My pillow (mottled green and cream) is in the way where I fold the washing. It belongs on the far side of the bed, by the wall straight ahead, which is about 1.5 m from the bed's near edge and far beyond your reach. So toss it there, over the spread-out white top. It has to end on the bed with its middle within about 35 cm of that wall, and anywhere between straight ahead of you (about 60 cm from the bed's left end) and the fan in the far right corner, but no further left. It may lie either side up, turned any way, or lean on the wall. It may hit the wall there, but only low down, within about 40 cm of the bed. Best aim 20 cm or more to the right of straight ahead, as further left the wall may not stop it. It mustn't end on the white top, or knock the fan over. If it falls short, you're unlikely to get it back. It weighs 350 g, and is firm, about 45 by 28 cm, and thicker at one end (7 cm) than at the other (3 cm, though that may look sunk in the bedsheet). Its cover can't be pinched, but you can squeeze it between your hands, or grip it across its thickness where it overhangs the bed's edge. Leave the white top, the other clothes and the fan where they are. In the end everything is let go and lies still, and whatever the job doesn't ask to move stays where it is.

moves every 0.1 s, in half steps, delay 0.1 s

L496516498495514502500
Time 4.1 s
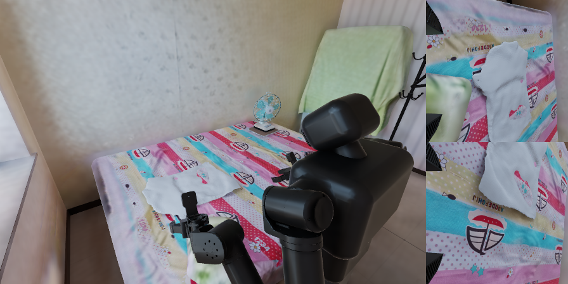C526 R591696521436557552564502577094e655659410 L470664405472557577594499534095e541653307

L493530497490528507500
L486558487482548512500
L485576485477562514500
L479588478473566512500
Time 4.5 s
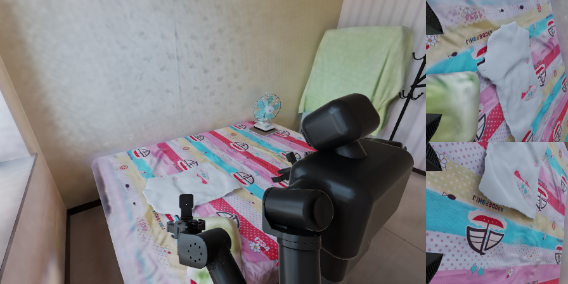C526 R591696521436557552564502577094e655659410 L468670405490562578599508506095e531646300

L481588479475566513500
L478584480474566515500
L480582485474566515500
L478578486476566516500
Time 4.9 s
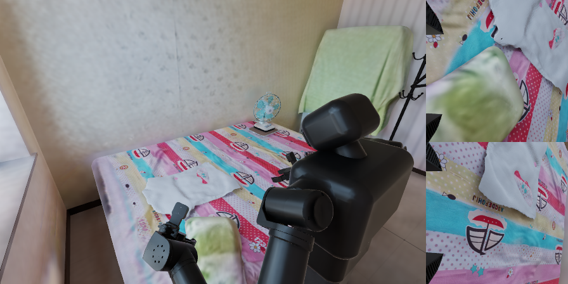C526 R591696521436557552564502577094e655659410 L465687402519575563588515455095e509634298

L478580486477566514500
L473578486477566514500
L473574488476568516500
L473570492478566516500
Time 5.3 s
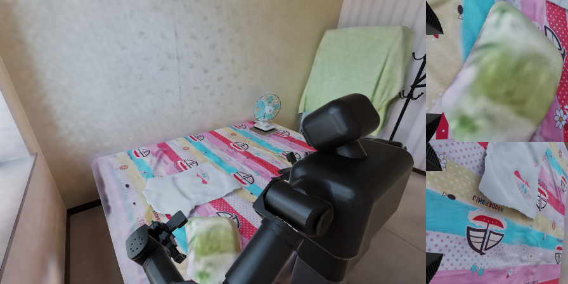C526 R591696521436557552564502577094e655659410 L461706397536589529547510412095e491630317

L475568498478566515500
L478552499483552510500
L481532505488536508500
L486514503494516504500
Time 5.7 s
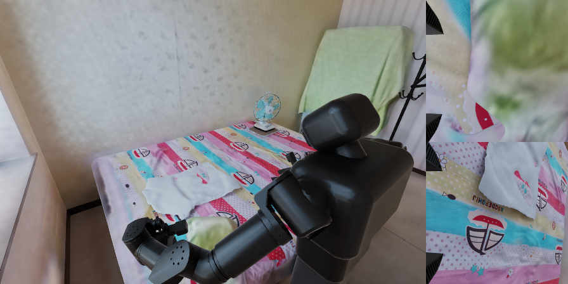C526 R591696521436557552564502577094e655659410 L458718395535594505511501401095e486631339

L495500507
hold
hold
hold
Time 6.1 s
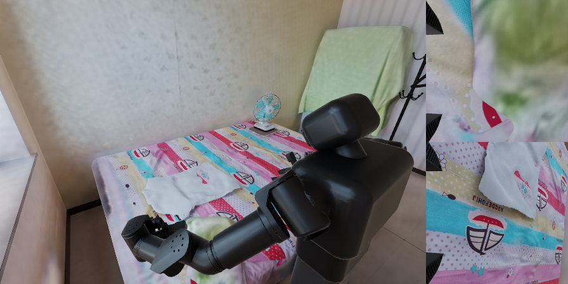C526 R591696521436557552564502577094e655659409 L457718396534594502507500400095e485630345

R511502481495506507500 L502520501500500504500
R519506461490510513500 L504542502500500509500
R536512433482518521500e517492427 L512568497500500511500
R548512416478524525500e525484408 L516584498499500513500
R557518409476526524500 L528568497498500505500
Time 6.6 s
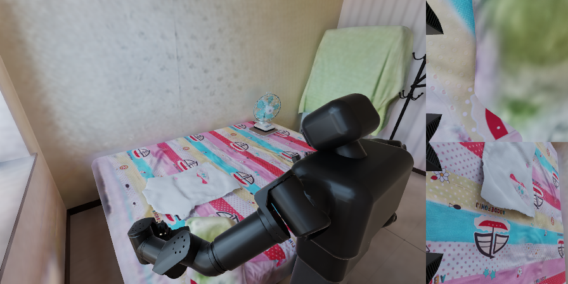C526 R595697511434553553570517569094e657658399 L457728397527596503508501400095e486632345

R554518408475526526500 L533546499
R557518409476526524500e572448411 L553524495499494497500
R558518408476526524500e572438416 L578510491499490493500
R557520405476524524500 L604504478501486487500
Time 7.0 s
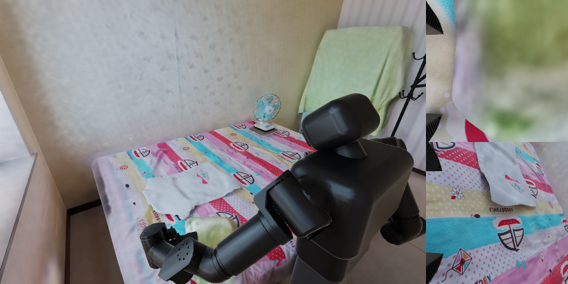C526 R605699493434549557575544550094e667650380 L465736397527596504511501401095e491637340

R555522404476524524500 L616502474504482482500
R555520404476526524500e552420431 L623502473503480479500
R554522401474524526500e548418440 L622500477502478481500
R551526398474522526500 L623500484504478480500
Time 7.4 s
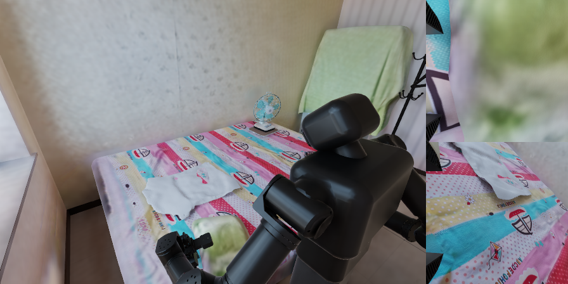C526 R617702472435545562570568524094e677633363 L490736394538592512529501404095e500642320

R550522402475524526500 L622500490506478481500
R550522402474526526500e528426462 L623498497506478481500
R550522402474524526500e526428470 L626498503506480481500
R530524397479518523500 L622498510508480482500
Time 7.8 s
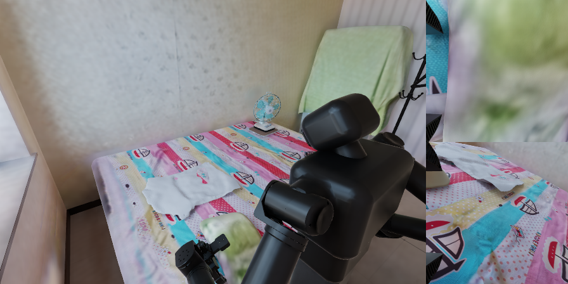C526 R626704456438543566558581502094e682621355 L510735394545587522543501410095e509644310

R513526396485516520500 L620494515510478482500
R496526394488514519500e505466485 L617494521510478482500
R491528391488512519500e506474492 L616494525510478482500
R486528391489510519500 L613494532509478484500
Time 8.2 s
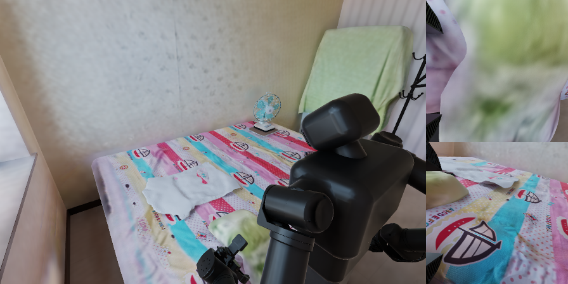C526 R628708435439539569544589488094e682612351 L533735398550579536557501418095e523647303

R486530391490510518500 L616494535511478485500
R487530394488512517500e495500496 L613492541514478484500
R486528393488512517500e497506501 L613494541512478483500
R485534404494508519500 L609496546511478485500
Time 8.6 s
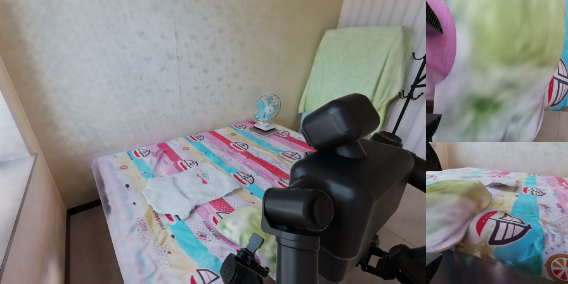C526 R626713414440536572530593479094e681612349 L554733407549570552571502429095e538649302

R484542417497508521500 L607496549511478485500
R486562461511506520500 L594498545510480487500
R481576494523500523500 L584498541510482487500
R482564516525498522500 L559502526506488492500e509506510
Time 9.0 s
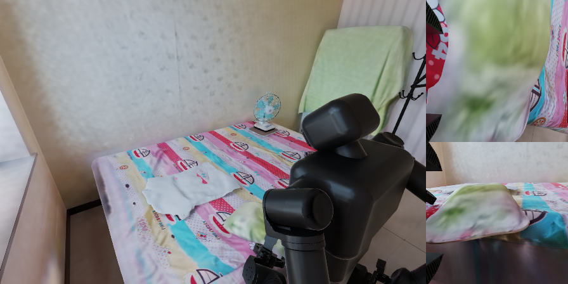C526 R623722402439522576514598483094e676623353 L572732419545560566582502442095e551652304

R482548516521498518500 L543502512502494495500e487504505
R490526509510500507500 L519504502
R493512501 L514502497
R500502496 L506504496
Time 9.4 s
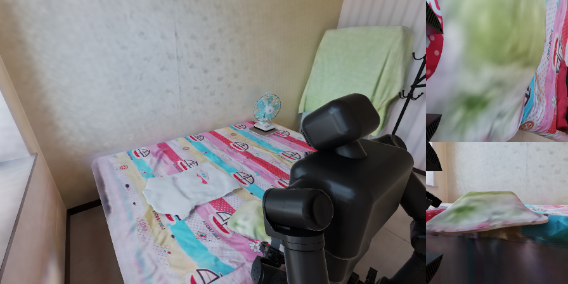C526 R621730404437506577504600495094e668641364 L579732422544557570584501446095e552652306

L504502495
L503502497
L503502497
L503502497
L503502497
L503502497
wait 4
R492502509501500503472 L481494489500502500500
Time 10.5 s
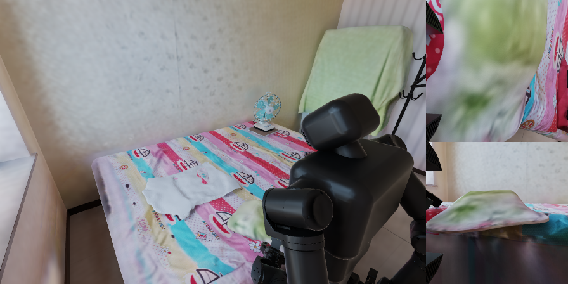C526 R621730404437507577504600495094e667641364 L579732422544557569584500446095e552652305

R483502519501500503472 L461486481503502499500
R465504535505502504476 L419474471
R455504543507502505489e485528530 L395466461502496501500
R448504549506502507500 L378456460502490501500
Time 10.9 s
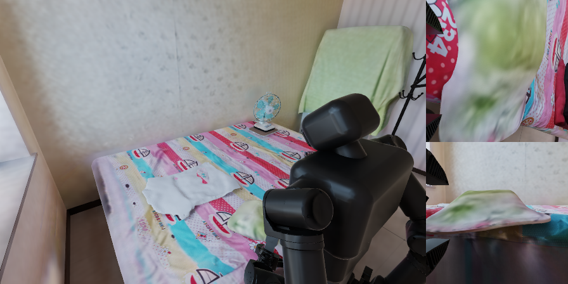C526 R616731409438504579503600497067e666643366 L570729416546556569583499445095e547649301

R451506546507500505500 L375450462501486503500e457460448
R462504542505502504489 L373448462501484503500e460456452
R466502538501502503489 L375448462501486503500
R477500527500500500491e508510526 L400460469500488504500
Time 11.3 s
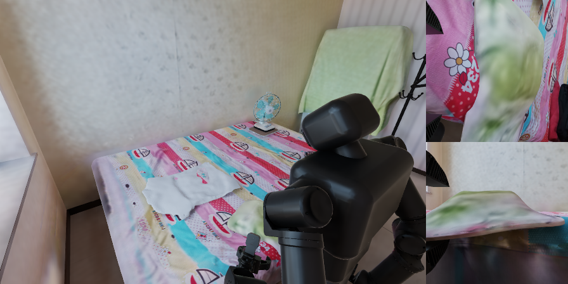C526 R608732418439500579500600500061e662648371 L546719408541556573588498452095e539642292

R482496521e512510527 L422468479502490505500
R486498507 L461482489
R492498503 L481492498
L495496502
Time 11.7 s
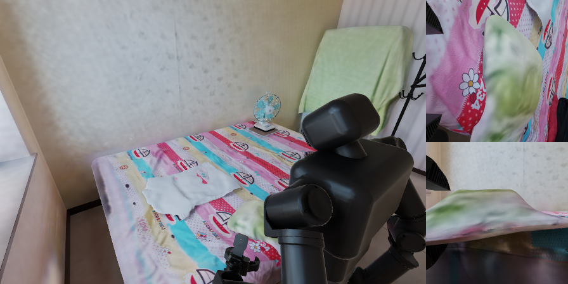C526 R605732421439500579499600500055e663649375 L534714404536556575590499457095e536637287

L493496501
L493496501
L495496502
L497498503
hold
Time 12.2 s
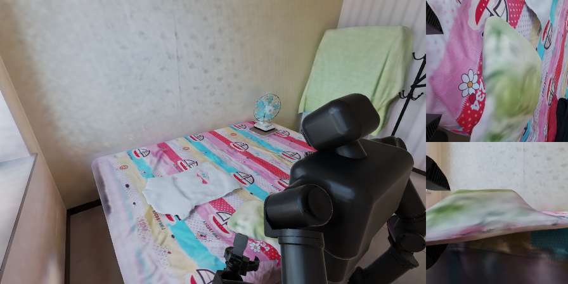C526 R605732421439500579499600500055e663649375 L534714404536556575590500457095e536637287

R500500500500500500460
R500500500500500500460
R500500500500500500460
R499504502498500499471
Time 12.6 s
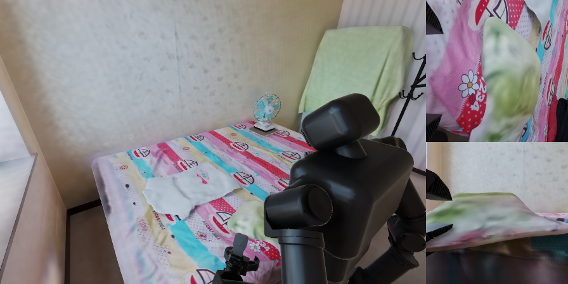C526 R605731421439499579499600501029e663649375 L534714404536556575590500457095e536637287

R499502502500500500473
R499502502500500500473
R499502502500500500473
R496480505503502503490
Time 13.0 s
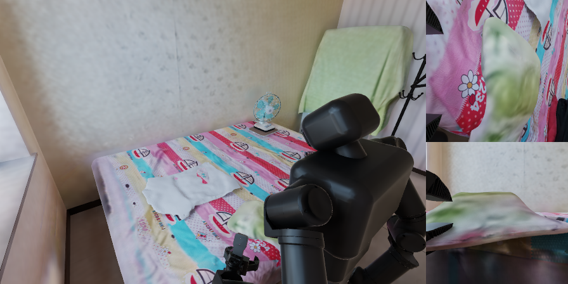C526 R605731421439499579499600501028e664649374 L534714404536556575590500457095e536637287

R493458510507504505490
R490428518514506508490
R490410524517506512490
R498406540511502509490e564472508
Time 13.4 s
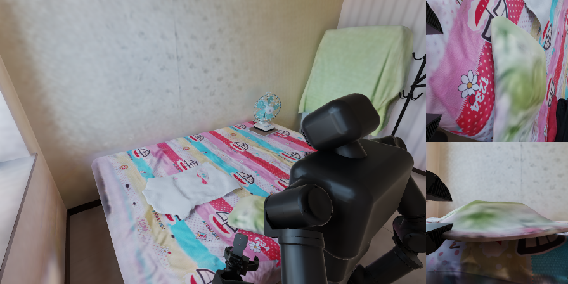C526 R603722424441492581495600506021e668646373 L534714404536556575590500457095e536637287

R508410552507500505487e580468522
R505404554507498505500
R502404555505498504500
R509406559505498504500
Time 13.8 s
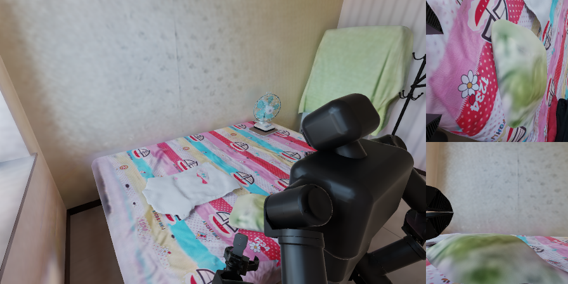C526 R604701436442486580492599511000e682639376 L534714404536556575590500457095e536637287

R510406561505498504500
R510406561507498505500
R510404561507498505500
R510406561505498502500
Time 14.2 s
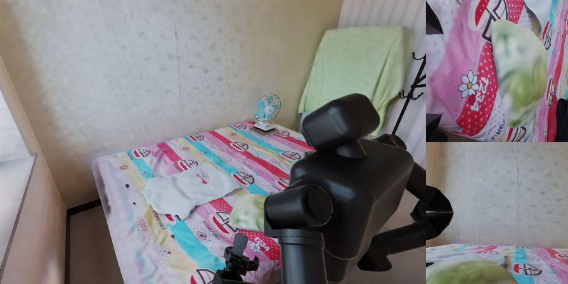C526 R605685448441483579489599513000e693632381 L534714404536556575590500457095e536637287

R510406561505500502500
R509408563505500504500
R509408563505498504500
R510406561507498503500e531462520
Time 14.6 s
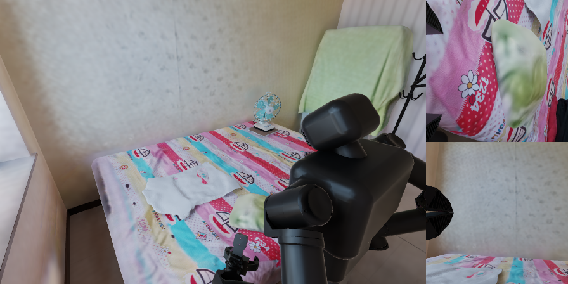C526 R607667461440480578487598516000e701624387 L534714404536556575590500457095e536637287

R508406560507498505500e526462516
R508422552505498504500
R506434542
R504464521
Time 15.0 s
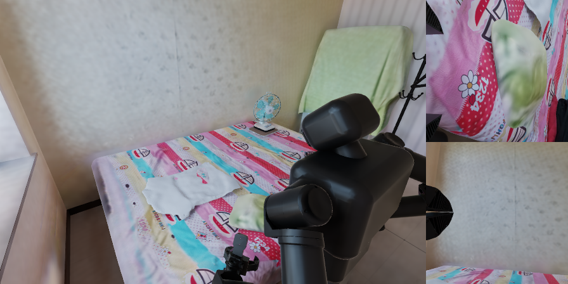C526 R608650472440476576485597518000e706618392 L534714404536556575590500457095e536637287

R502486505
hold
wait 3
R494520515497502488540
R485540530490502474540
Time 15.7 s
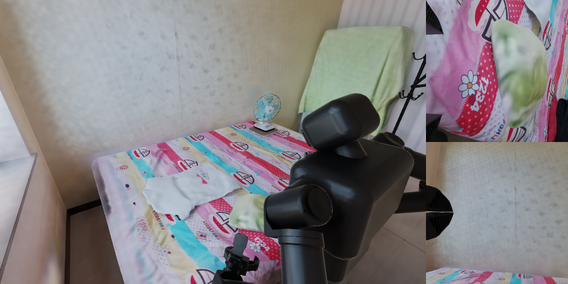C526 R608648474439477576486597518004e707617394 L534714404536556575590500457095e536637287

R470564553482502457540
R460580567477504444540
R456582575477504442540
R456584575477504442540e459568563
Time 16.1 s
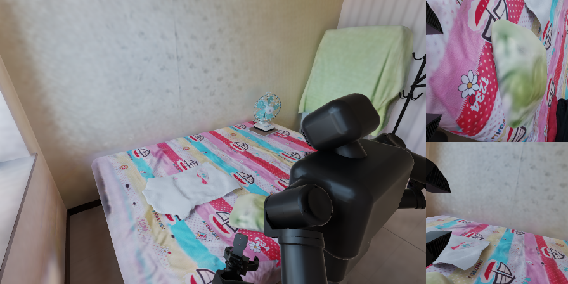C526 R602667488441518579528596499064e703624405 L534714404536556575590500457095e536637287

R457584577478504440531e445576570
R457582579477504442518
R454582580477504442508
R453582582478504440500
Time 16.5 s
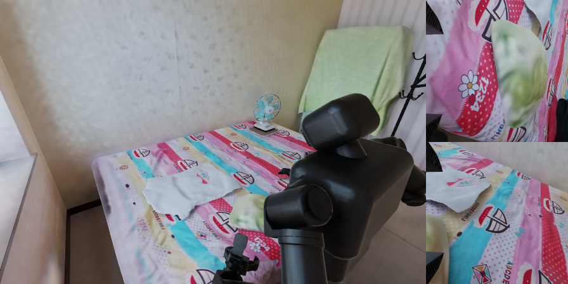C526 R594687503461557573568571480095e690638421 L534714404536556575590500457095e536637287

R451582581476504439500
R452580584476504439500
R452582584476504441500
R453584582476506441500e320512583
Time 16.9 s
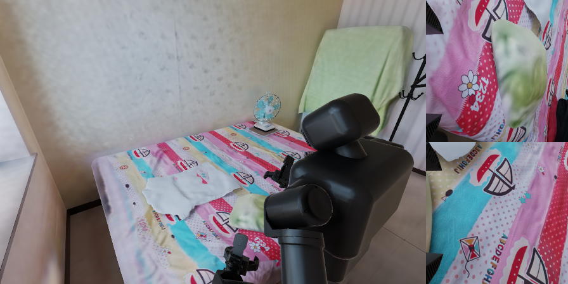C526 R587704516491578562589534469095e667647438 L534714404536556575590500457095e536637287

R463564565481504453500e345498559
R472546549487502466500
R492526527493502482500
R497506507499500493500
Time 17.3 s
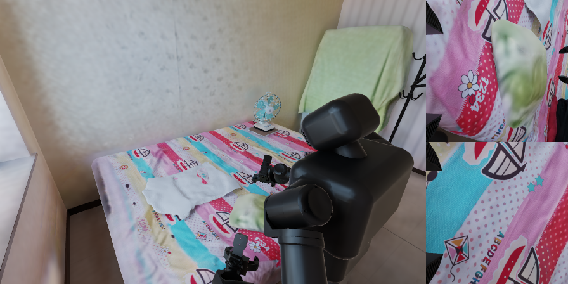C526 R581717528517584551593503464095e640647450 L534714404536556575590500457095e536637287

hold
hold
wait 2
R497520497495500502500
R495542496489500504500
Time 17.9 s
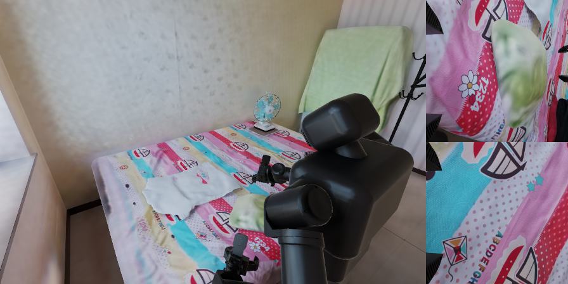C526 R581718528519584550594501465095e637646451 L534714404536556575590500457095e536637287

R497568492484500506500
R497582492480502506500
R499568487480502506500
R496546483484502506500
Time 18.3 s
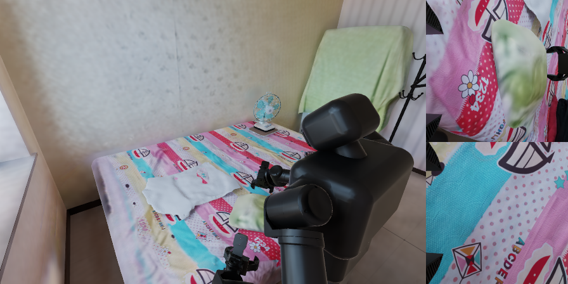C526 R579732526514591540594501465095e632646451 L534714404536556575590500457095e536637287

R494526458489500504500
R490512432490500502500
R494506410495500502500
R500504400
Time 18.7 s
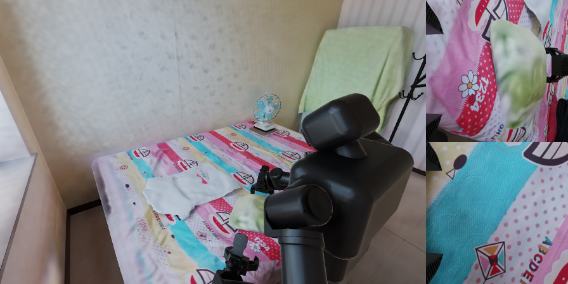C526 R578736517513593533593500464094e633648448 L534714404536556575590500457095e536637287

R500508395
R501508398
R501490428501498498500
R502474455505498498500
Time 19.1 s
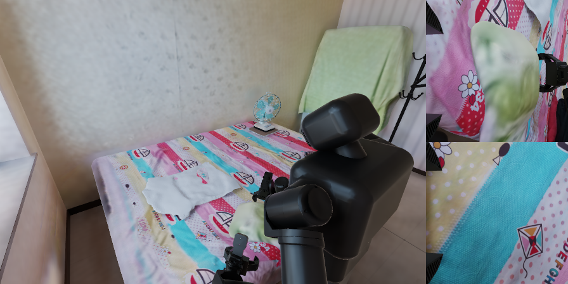C526 R578735499512593533593501464095e642654438 L534714404536556575590500457095e536637287

R513444486513500499500
R521426496515502500500
R551432474512504516500
R578444447509506530500
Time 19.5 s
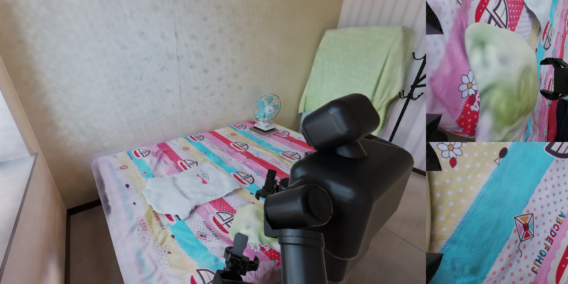C526 R581724494511590541593505463094e652654433 L534714404536556575590500457095e536637287

R602456427504508530500
R596452424504508535500
R595468417500506535500
R596484411496504533500e632408409
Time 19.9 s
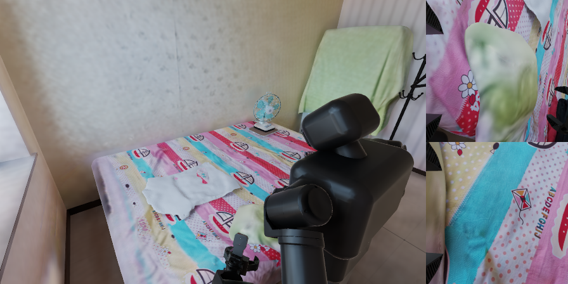C526 R600714481491589545586529459094e681646420 L534714404536556575590500457095e536637287

R593504403494502534500e616392409
R593520397489502535500
R595528393487500534500
R593528397490498533500
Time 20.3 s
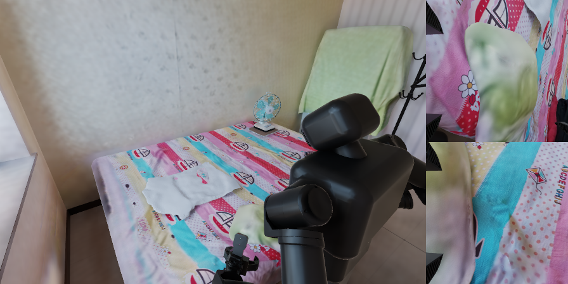C526 R616715462466584542574551456094e703625405 L534714404536556575590500457095e536637287

R583528390496498533500
R572528385503498534500e517436437
R552530372514500537500e492478409
R535528371525502537500
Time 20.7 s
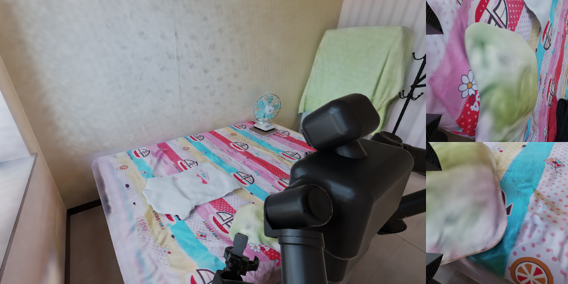C526 R629718440442569543557572460094e710608394 L534714404536556575590500457095e536637287

R522532359524500539500
R518530368528500541500
R510542408529500543500
R500552445531500544500
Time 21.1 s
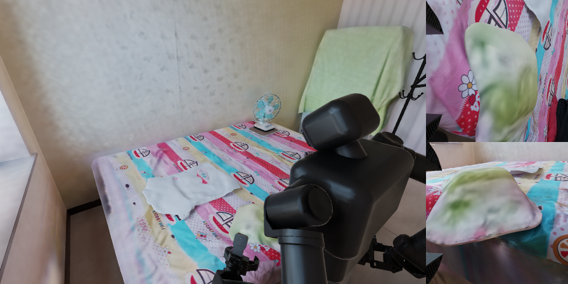C526 R633722415424536555529593479094e701617378 L534714404536556575590500457095e536637287

R495550487527500534500e406622505
R492546499518500523500
R499524508510500511500
R498512504
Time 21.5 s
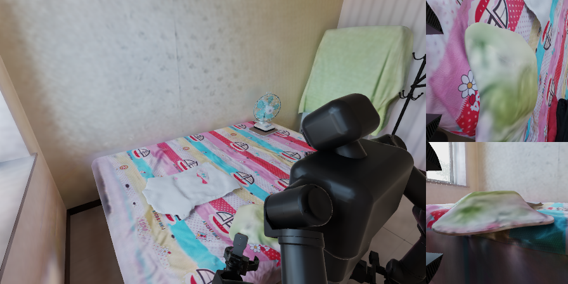C526 R632730411419506559505600496094e684638378 L534714404536556575590500457095e536637287

hold
hold
hold
R485502513501500503472
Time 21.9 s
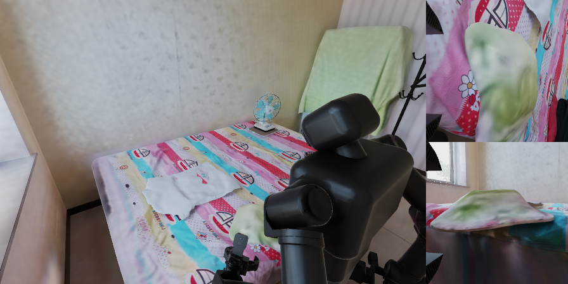C526 R632730411419507559506600496094e683640378 L534714404536556575590500457095e536637287

R472502525502500505472
R448502545506502507476
R432504555506502507489
R432500555506502507487
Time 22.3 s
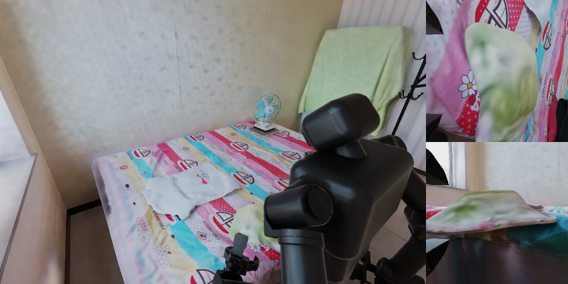C526 R625731417419503559502600498067e680643380 L534714404536556575590500457095e536637287

R442498547504502506488
R459500530501500503491
R471498522
R487498510500500500460
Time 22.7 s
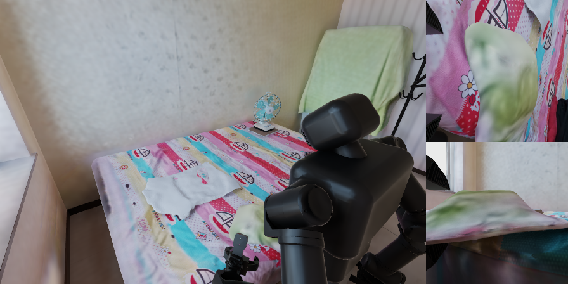C526 R614732425420500560500600500056e677646383 L534714404536556575590500457095e536637287

R494498504500500500460
R499500502500500500460
R499502502500500500471
R499500502500500500473
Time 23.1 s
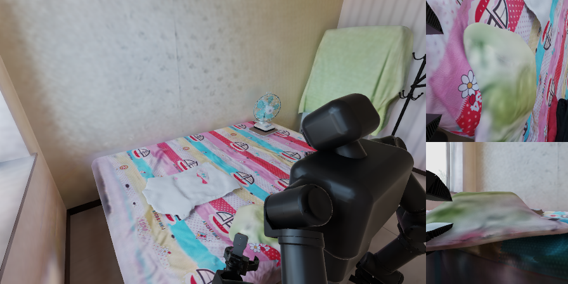C526 R614731426420500560500600500028e677646383 L534714404536556575590500457095e536637287

R499500502500500500473
R499500502500500500473
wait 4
R496474505504502506490
R490450509507504510490
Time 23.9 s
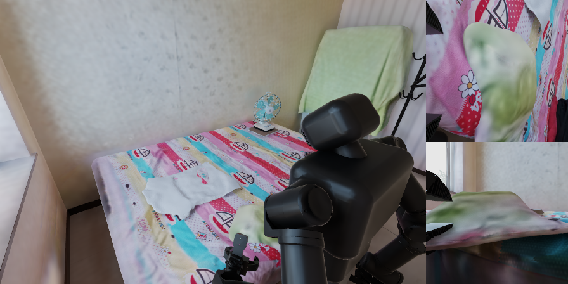C526 R613730426420499560499600500028e678645382 L534714404536556575590500457095e536637287

R488420517510506513490
R487404525511508514490
R492394542510510511490
R495392557508510508490
